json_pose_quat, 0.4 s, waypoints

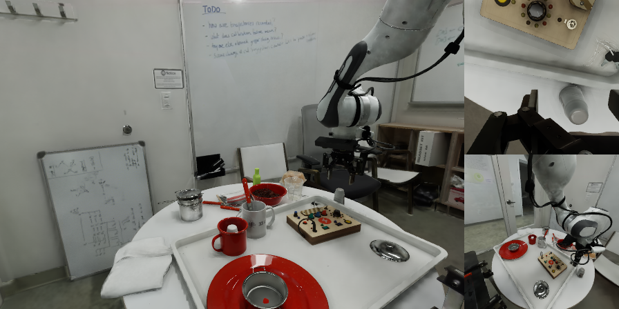R 632 -246 130, 0 2 -100, 98 19 0, 71. Camera 122 488 450, 85 -46 -25, -48 -88 -4
{"arm": {"position": [0.632, -0.246, 0.130], "rotation": [0.006, -0.637, -0.771, -0.007], "gripper": 0.071}}

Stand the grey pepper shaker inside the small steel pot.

{"arm": {"position": [0.658, -0.284, 0.120], "rotation": [0.002, -0.626, -0.780, -0.001], "gripper": 0.075}}
